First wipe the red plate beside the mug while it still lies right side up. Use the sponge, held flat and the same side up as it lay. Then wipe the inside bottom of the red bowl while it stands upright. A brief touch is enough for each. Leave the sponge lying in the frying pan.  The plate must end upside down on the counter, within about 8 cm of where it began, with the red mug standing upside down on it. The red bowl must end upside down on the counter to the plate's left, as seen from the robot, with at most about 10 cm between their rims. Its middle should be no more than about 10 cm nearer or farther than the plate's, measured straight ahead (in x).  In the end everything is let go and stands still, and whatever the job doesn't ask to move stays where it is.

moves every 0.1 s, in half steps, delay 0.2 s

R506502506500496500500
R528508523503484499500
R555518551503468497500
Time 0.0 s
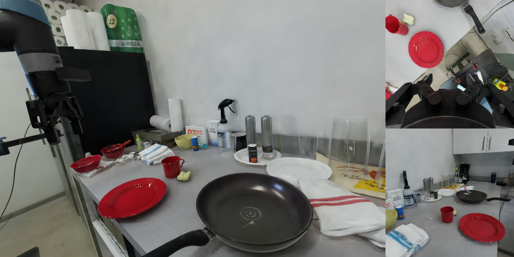C513 R417523356502600502508501400085

R583530578506452494500
R596544601507442492500
R605558619507432490500
R605572635507426490500
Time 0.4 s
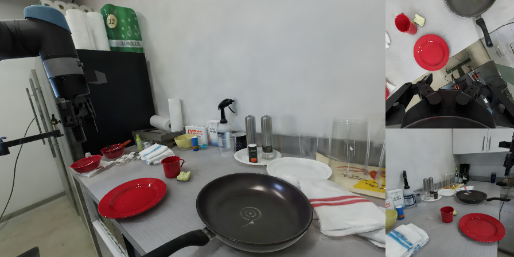C513 R429527367505600506532504405085

R596582641506424487500
R584590639506428487500
R568590630506434487500
R551584612505442491500
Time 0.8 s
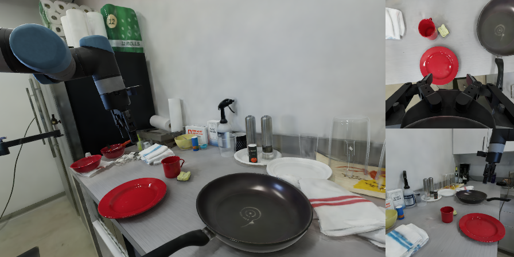C513 R447541391509599513571503429085

R533568588504454493500
R518546556502472494500
R507522525501488498500
R500508506
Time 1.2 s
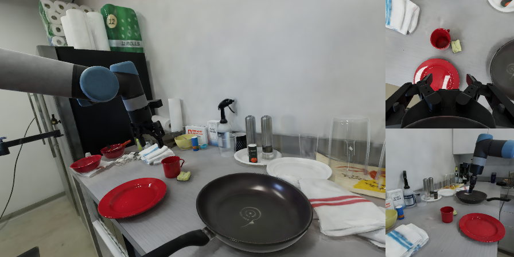C513 R455553408509598519589500453085

R497504501
R497504501
R498504499
hold
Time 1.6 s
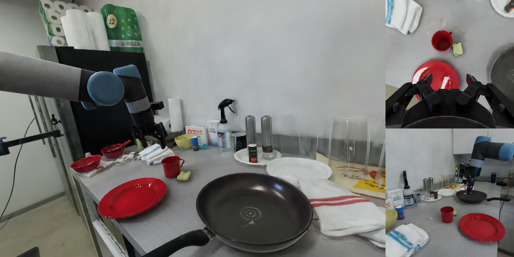C513 R455554409509598518589500455085

hold
R500504500500498500500
R503504503500494500500
R508508507497486501500
R513510510497480501500
R517512512495472503500
R521514515495468503500
R526518517495460503500
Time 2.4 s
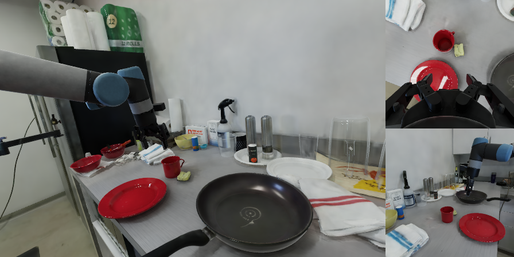C513 R456556411506598518594500465085

R529522520497456503500
R531524520499450504500
R533526523498448506500
R533528521498446506500
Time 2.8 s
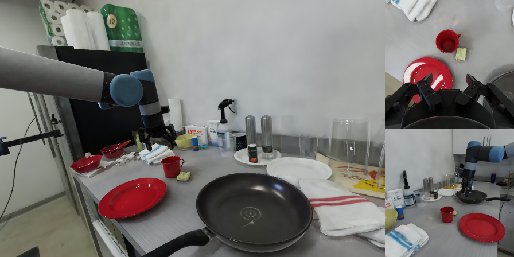C513 R461559414500599516600502491085

R535532523500444506500
R535534521502442507500
R535538521504440508500
R535538521504440508500
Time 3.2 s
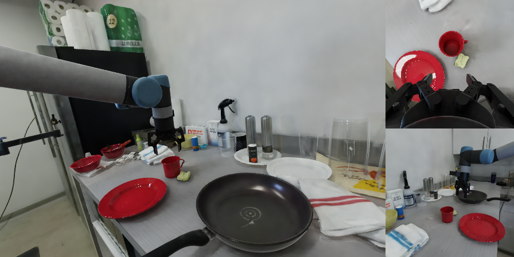C513 R468566419489598514595506530085

R533540521506440508500
R533540521508440509500
R530542518510442507500
R528542517510446507500
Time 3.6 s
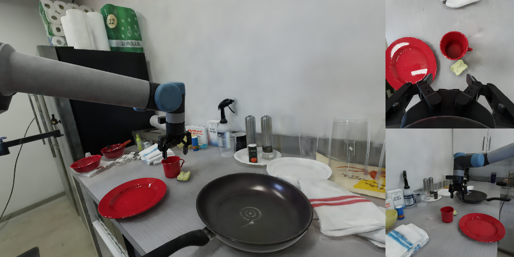C513 R473572422481597512580509560085

R527540515510448507500
R525538514510452507500
R524536512512456508500
R520534510512460508500
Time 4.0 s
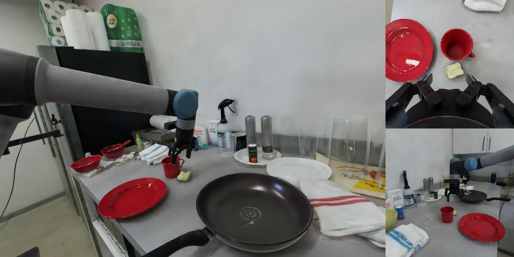C513 R477579425472596510555507583085

R518530508511464505500
R515526507509470505500
R511520504509476505500
R510516503507484504500
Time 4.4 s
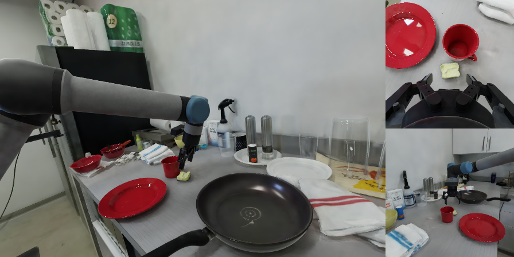C513 R480585427466594510534503594085

R506510502504490501500
R504504501
hold
hold
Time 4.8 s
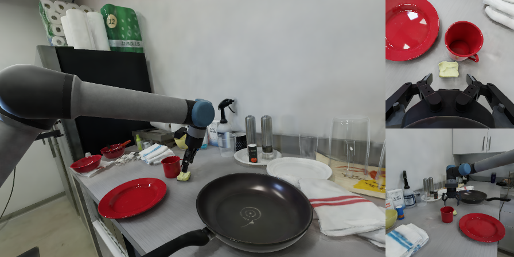C513 R481587427464593510527500596085

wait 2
R496510501
R489518501500498500500
R485526502
R482526503500496500500
R482528503
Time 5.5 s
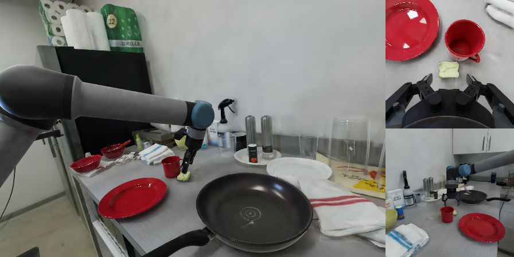C513 R480590427464593509526500597085

R484528503
R484530503
R486530504
R489524503
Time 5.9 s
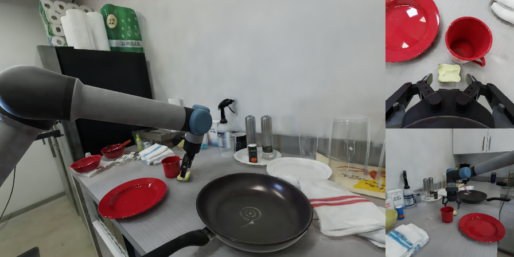C513 R478594428464593509525500597085

R491518501
R493510502500498500460
R493506502500498500460
R497502501500498500460
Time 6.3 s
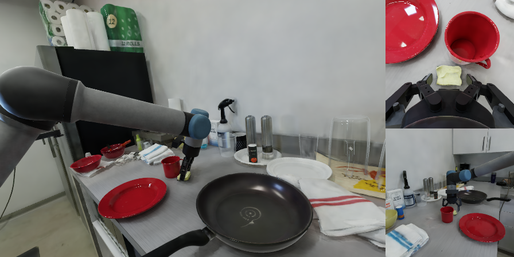C513 R477597428464593509525500597084

R497502501499500502460
R497502501499500502460
R497502501500500500460
R498502499500500500460
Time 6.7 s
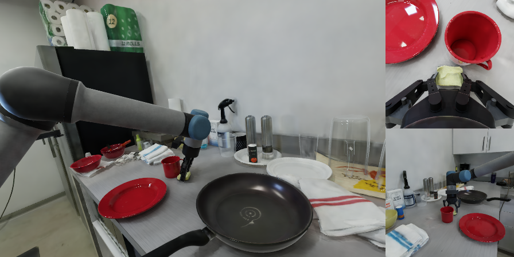C513 R476598428463593509524500597053

R498500499500500500460
R501492496
R506488494
R512486489
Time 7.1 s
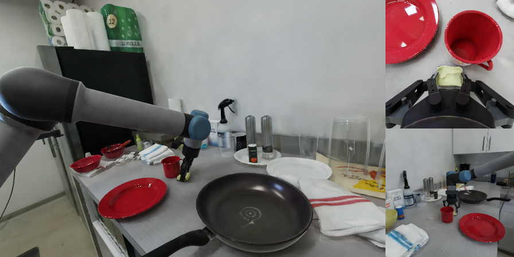C513 R476598428463593509524500597053

R515486486
R507444485
R497400489
R474372482
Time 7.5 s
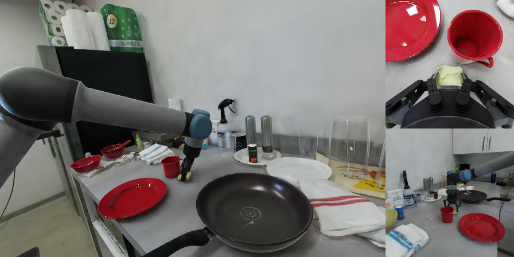C513 R477593426463592508524501597053

R458376472
R465420477
R487460490
R503494499
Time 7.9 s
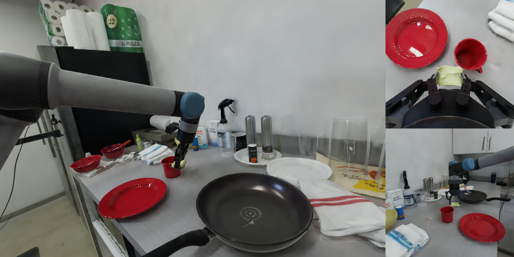C513 R471575422463593509524501597053

R503496499
R503496499
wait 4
R498498499501502498490
R495496496499510497490
R487494494495520494490
R480494490492532493490
R473492487490542491490
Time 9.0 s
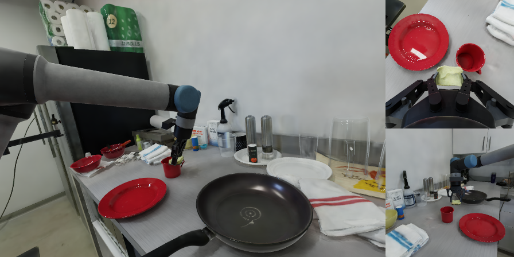C513 R471574422465593510529501596053

R465492485490548491490
R459490483490552491490
R456492480492556491490
R454492479494558492490
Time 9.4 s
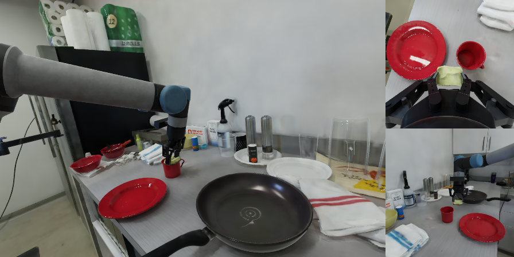C513 R466573419474596513555504584053

R455494477496558492490
R454496479496552492490
R458498479498548493490
R461500484500540494490
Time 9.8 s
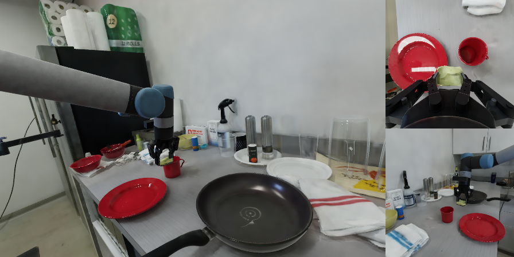C513 R458571415484597517581503559053

R471500487501532496490
R480500492501520498490
R490502497500508500490
R496502501
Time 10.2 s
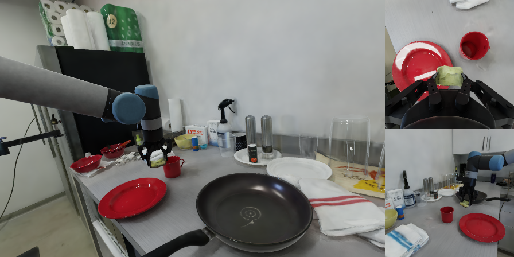C513 R453570412491598520591500540053

R497504501
R496504501
R496504501
R497504501
hold
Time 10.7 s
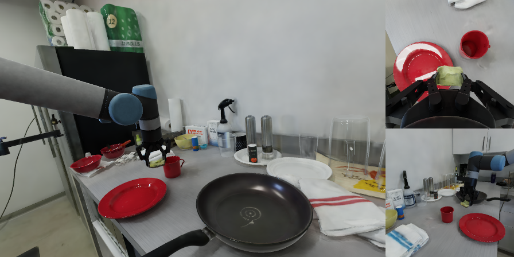C513 R453571412491598520592500540053

R498504499500504500490
R491510495500510500490
R480516490501522498490
R470522482503532497490
R461526477504544495490
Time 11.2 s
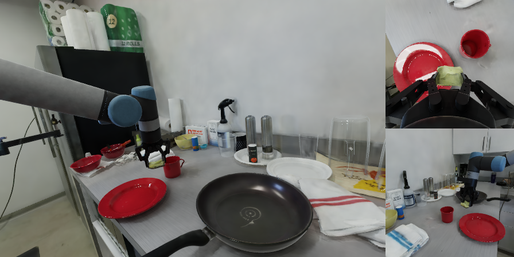C513 R451572411493598520594500535053

R455530471506550495490
R447532467508556496490
R440532463511558497490
R437530461511558497490
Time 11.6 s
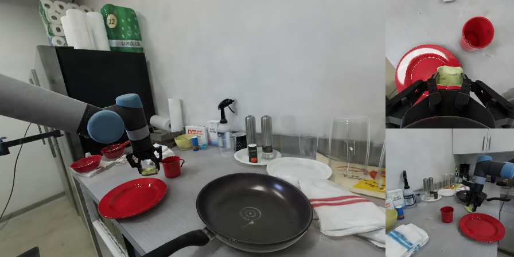C513 R443578406502597524600497506053

R435528459513558498490
R439526460513554500490
R443522461515548500490
R451518468513540500490
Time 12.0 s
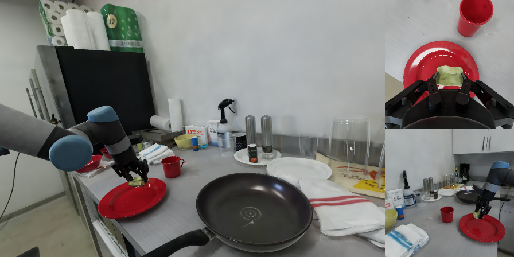C513 R431584398513595529594497466053

R462512474511530499490
R476508484506520500490
R490502493504508501490
hold
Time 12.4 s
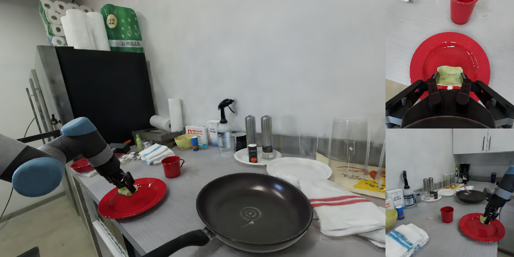C513 R424587394518593532587500451053

hold
hold
hold
R499520497
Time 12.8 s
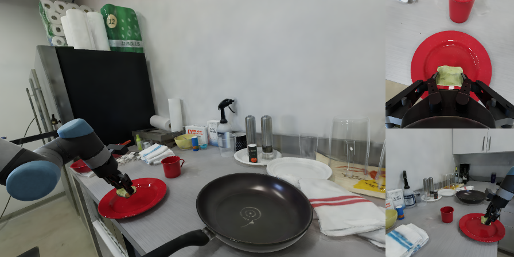C513 R424587394518593532587500450053

R492562491
R489580488
R492556491
R499518497
hold
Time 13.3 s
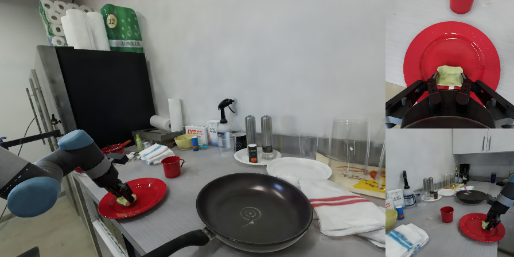C513 R423597393519593533587500450053

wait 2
R494500494
R489500488
R481496481
R479492479
R479492479
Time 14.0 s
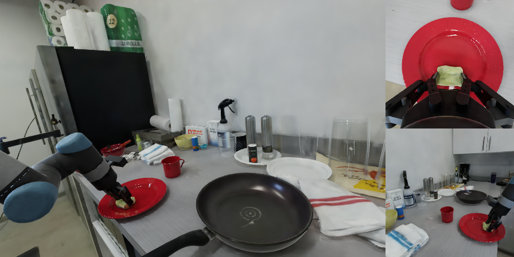C513 R421596390518593533587500450053

R483496482
R484500483
R482500484
R483498482
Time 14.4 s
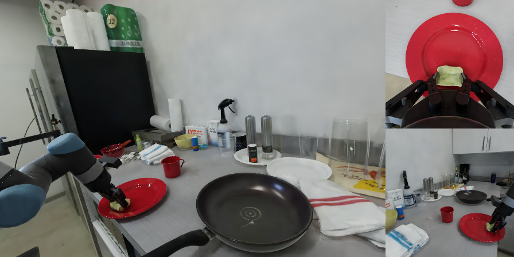C513 R417596387518593532587500450053

R482498484
R484500483
R482500484
R489458488
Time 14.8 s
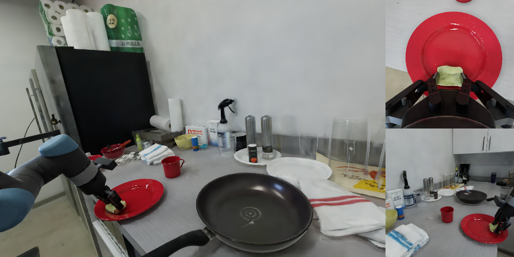C513 R415596384518593532587500450053

R495414496
R490380524
R480380550
R482424545
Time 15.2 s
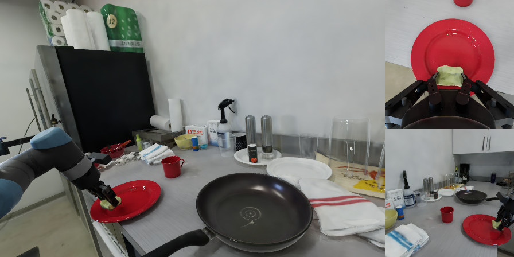C513 R413584384518593532586501450053

R492466520
hold
hold
hold
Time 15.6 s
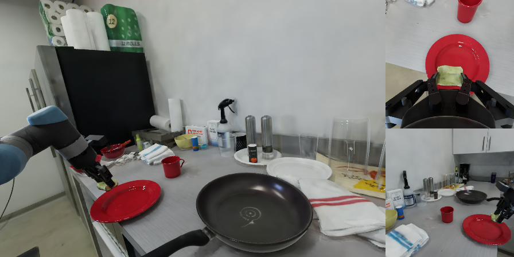C513 R411575389518593533587501450053

hold
R500496508500496500490
R497490530498486499490
R491482562496468501490
R484476598496452501490
R473472626495436503490
R457472652497426503490
R438474671497416503490
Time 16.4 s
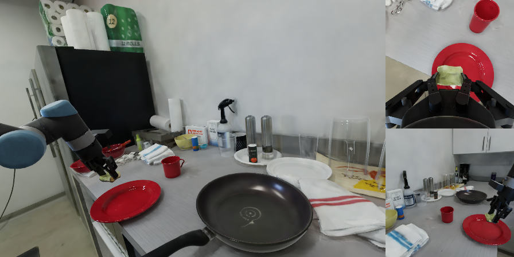C513 R408571404509594534596500474053

R415480685499408502490
R392488691499404502490
R370498690501402504490
R351506682503404505490
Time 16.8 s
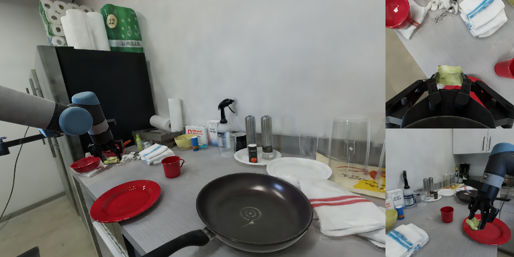C513 R395566436489594532596501528053

R335516666506406506490
R326522647506412506490
R327528624506420508490
R339530601506430508490
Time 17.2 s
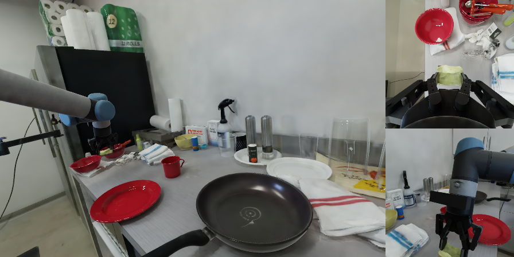C513 R363568469468592521559502581053

R360530574506444508490
R390526552505458506490
R428518530503474503490
R467512513502488501490
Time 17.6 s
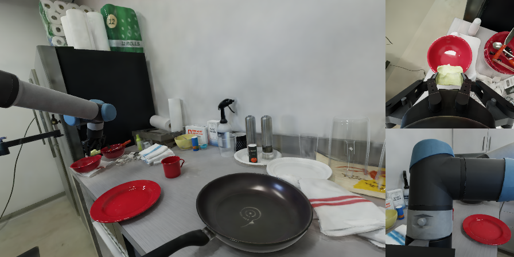C513 R341572482459590513531501595053

R491506503
R499504502
hold
hold
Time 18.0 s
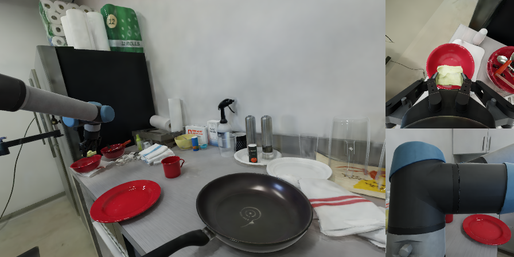C513 R337573483458590512526500596053

R498504499
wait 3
R480544511
R442624524
R425658527
R448608513
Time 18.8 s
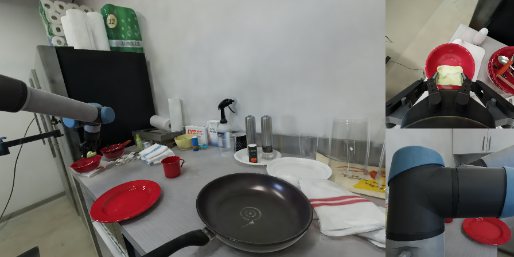C513 R331585486458590512526500597053

R482536503
R501502498
hold
hold
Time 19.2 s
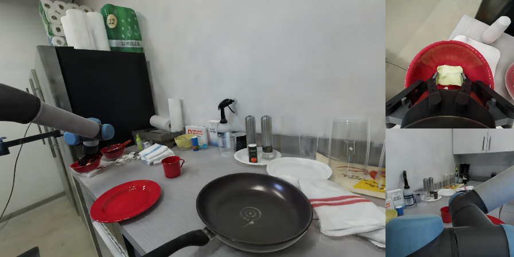C513 R327594487458590511526500597053

R503502499
R503502499
R502504501
R502504501
R502506501
R500506500
R500508500
R500500500
hold
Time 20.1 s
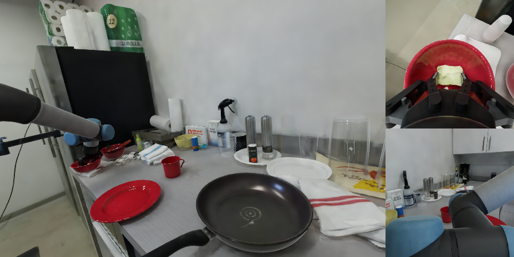C513 R327595487458590512526500597053

hold
hold
R504502499
R507502498
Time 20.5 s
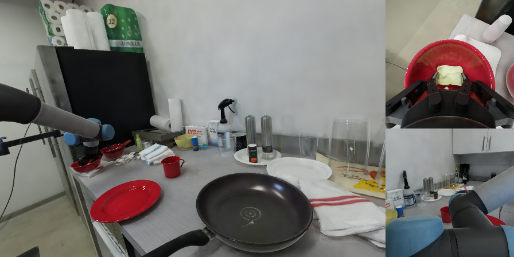C513 R327595487458590512526500597053

R511502497
R514502496
R509500499
R500498500
R498454499
R498412499
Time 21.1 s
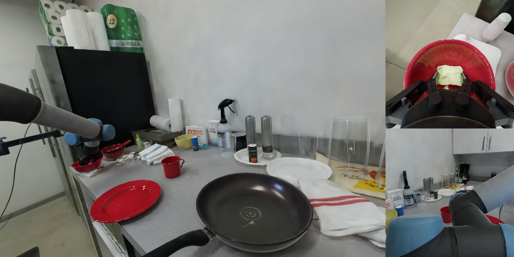C513 R328595487458590512526500597053

R513376498
R525372495
R552376489
R568380483
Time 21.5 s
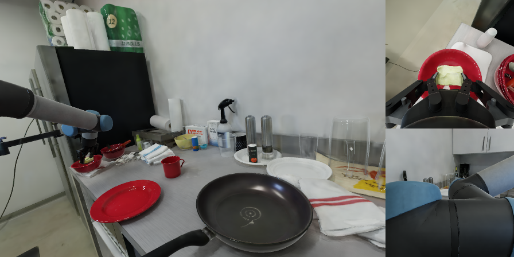C513 R330578486458590511526501597053

R554422488
R525460495
R501490503
R501492503
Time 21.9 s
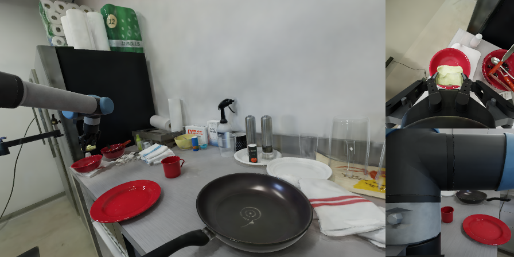C513 R338564484458590511526501597053

R501492503
R500494500
R500496500
hold
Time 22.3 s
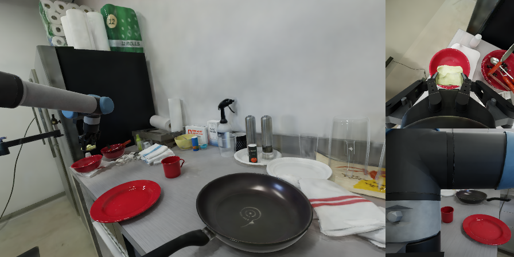C513 R338563484458590511526500597053

hold
hold
R516500501500502500490
R560502502500510500490
R625504503500522500490
